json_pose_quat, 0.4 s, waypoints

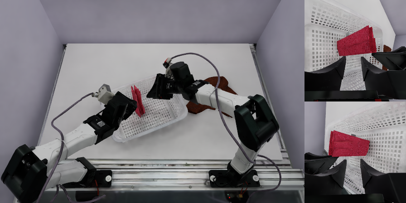R 333 36 144, 38 73 -58, 27 -68 -68, 34. L 286 128 139, 83 -13 -54, 32 -68 66, 34. Camera -166 32 953, 50 0 -87, 0 -100 0
{"right": {"position": [0.333, 0.036, 0.144], "rotation": [0.396, -0.886, -0.050, -0.234], "gripper": 0.034}, "left": {"position": [0.286, 0.128, 0.139], "rotation": [0.241, 0.817, 0.318, 0.417], "gripper": 0.034}}

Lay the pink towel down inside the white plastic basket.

{"right": {"position": [0.327, 0.043, 0.149], "rotation": [0.417, -0.879, -0.063, -0.223], "gripper": 0.035}, "left": {"position": [0.288, 0.124, 0.146], "rotation": [0.261, 0.805, 0.329, 0.420], "gripper": 0.035}}
